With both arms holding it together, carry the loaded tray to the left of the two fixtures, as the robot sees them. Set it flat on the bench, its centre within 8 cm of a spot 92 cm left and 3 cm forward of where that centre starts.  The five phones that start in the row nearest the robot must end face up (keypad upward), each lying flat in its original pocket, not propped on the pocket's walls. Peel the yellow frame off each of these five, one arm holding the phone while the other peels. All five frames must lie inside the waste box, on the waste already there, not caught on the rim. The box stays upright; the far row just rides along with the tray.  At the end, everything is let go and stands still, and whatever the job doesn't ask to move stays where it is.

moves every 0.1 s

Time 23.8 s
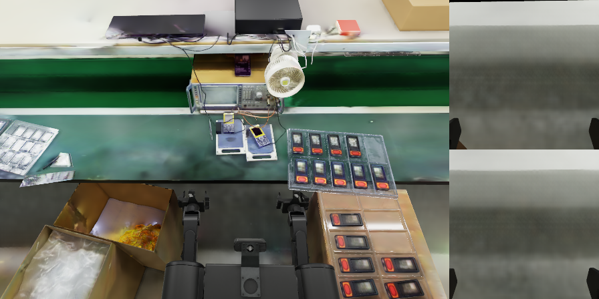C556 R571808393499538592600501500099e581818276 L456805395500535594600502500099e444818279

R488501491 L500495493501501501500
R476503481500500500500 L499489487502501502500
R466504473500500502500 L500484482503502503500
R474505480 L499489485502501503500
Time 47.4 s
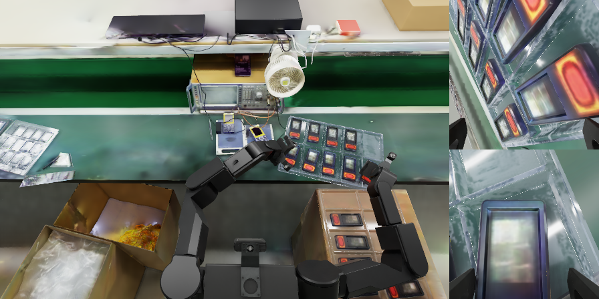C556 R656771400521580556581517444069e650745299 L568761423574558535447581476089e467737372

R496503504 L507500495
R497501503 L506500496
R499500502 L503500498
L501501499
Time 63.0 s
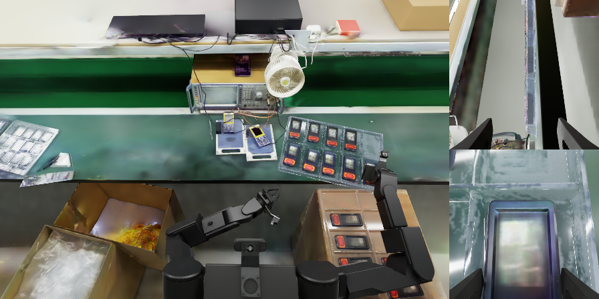C556 R657773402518578561596501472058e651742295 L552770379583500556501600500049e439792342

R502499499
R502499499
R502499499
R502492499
R502485499
R502480499
R503474500
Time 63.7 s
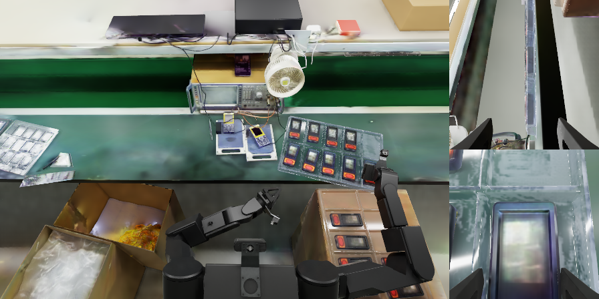C556 R655770402517579560596501473058e652741295 L552770379583500556501600500049e439792342

R513478496504501503500
R523484493506501508500
R539489485505504509467
R547494482505507510467
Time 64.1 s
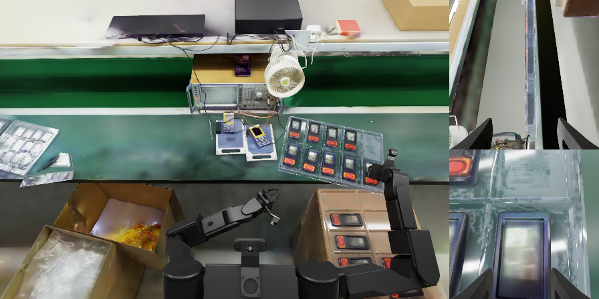C556 R659766401504575566596515477034e652739292 L552770379583500556501600500049e439792342

R534496487503506505481
R529498489501505503500
R524498492503502505500
R525498491501504503500
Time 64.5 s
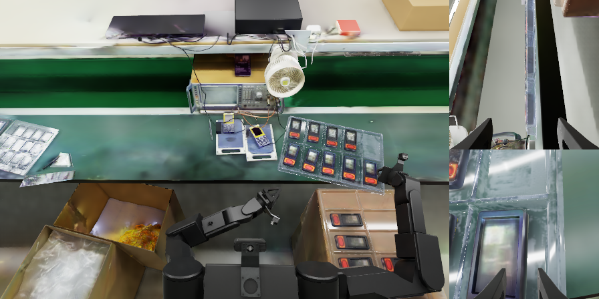C556 R664767398499572569594524477023e653737288 L552770379583500556501600500049e439792342

R523500492500505500500
R513501497501503499500
R512506496500503499500
R511506497
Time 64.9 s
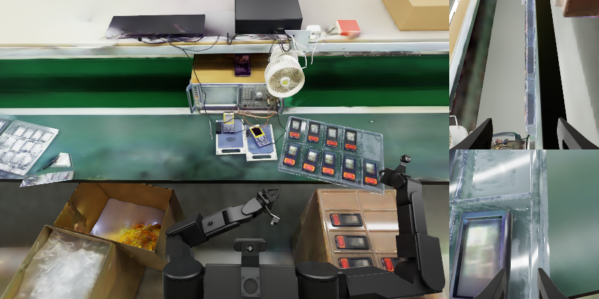C556 R667769398500572570594524475023e653737287 L552770379583500556501600500049e439792342

R510506497e500505500
R509503498
R508505500
R506508500
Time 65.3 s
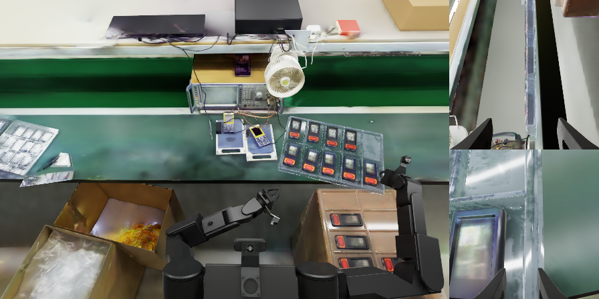C556 R668770398501571570594524475023e653738287 L552770379583500556501600500049e439792342

R507509499
R507506499
R507503498
R506501498
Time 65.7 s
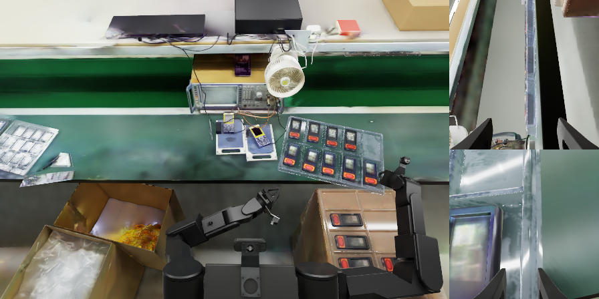C556 R668772398501572570594524475023e653739288 L552770379583500556501600500049e439792342

R506501498
R506500499
R506500499
R505500499
R503499499
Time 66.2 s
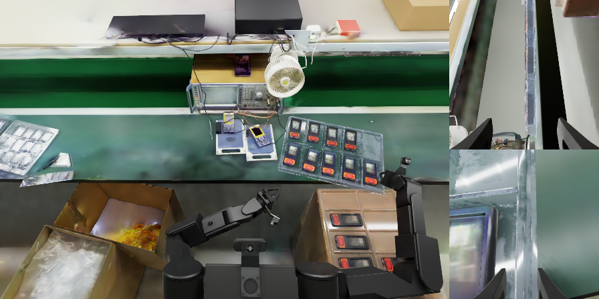C556 R669773398501572570594524474023e653739288 L552770379583500556501600500049e439792342

R502500499
hold
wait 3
R501500500500500500477
R501500500500500500477
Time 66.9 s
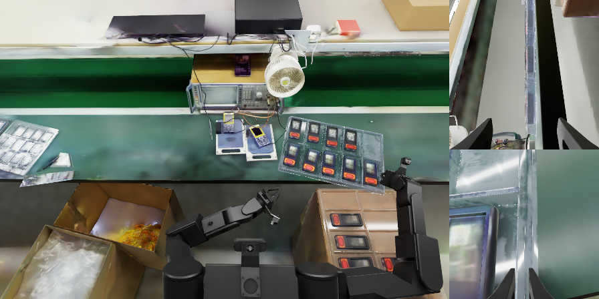C556 R669773398501572570594524474010e653739288 L552770379583500556501600500049e439792342

R501500500499501500491
R501500500499501500492
R501499500500500500492
R503500499
R504499498500498500492
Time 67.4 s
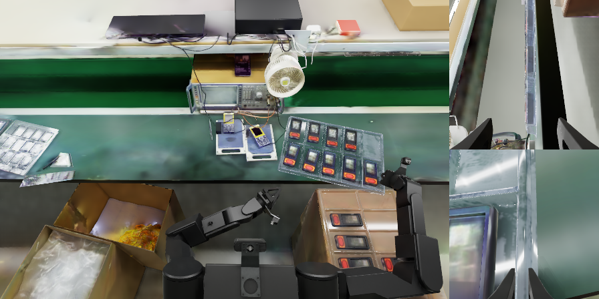C556 R669773398501572570594523474009e653739288 L552770379583500556501600500049e439792342

R506498497
R507498496500499501492
R509498495499498501492
R511498493499497501491
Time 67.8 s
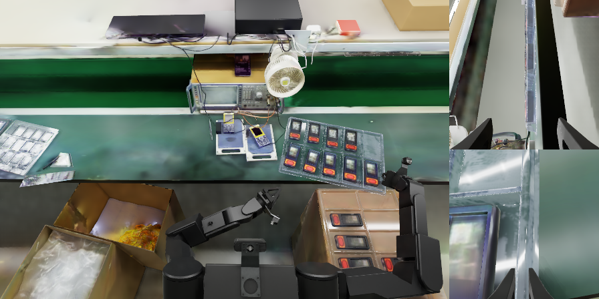C556 R670773397498571570595524479010e653739288 L552770379583500556501600500049e439792342

R511497492499497500491
R512497492499497500491
R512497491499497500491
R514497491499497500491
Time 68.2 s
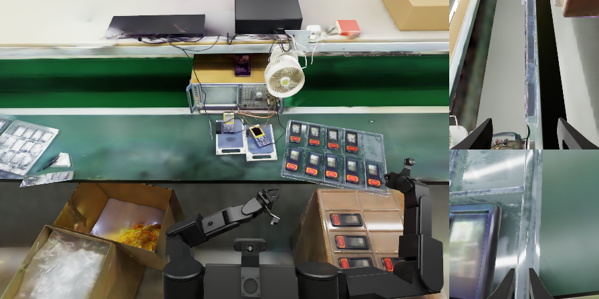C556 R672772396493571570596524485010e653739287 L552770379583500556501600500049e439792342

R514497490499497500491
R515497490499498500491
R513497492
R513497492498500499491
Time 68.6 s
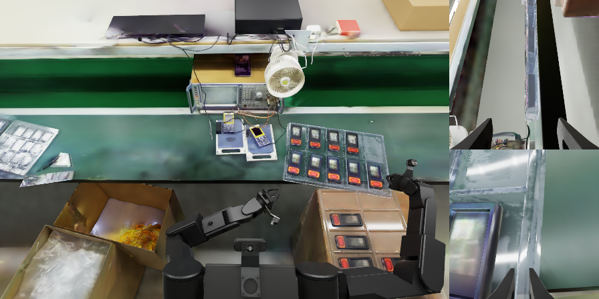C556 R673772394489571570596524490010e653739287 L552770379583500556501600500049e439792342

R513497491499498499491
R513498492
R513498492498500500491
R513497491498498500491
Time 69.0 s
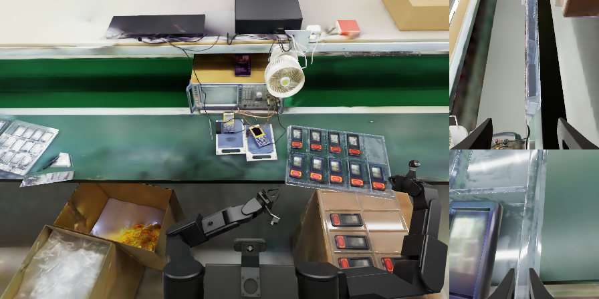C556 R676772393486571569597524494010e653738288 L552770379583500556501600500049e439792342

R511498493
R507498497
R504499498
R504498498
R504498498
R504498498
